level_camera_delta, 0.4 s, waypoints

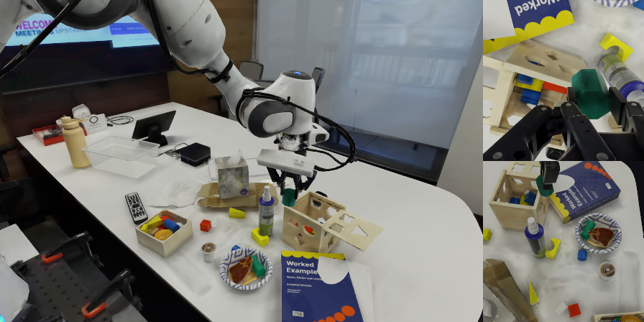R 133 447 692, 3 99 13, -90 -3 44, 38. Camera 669, -1 44 90, 100 1 0

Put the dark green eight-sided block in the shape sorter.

R563509519488536503462
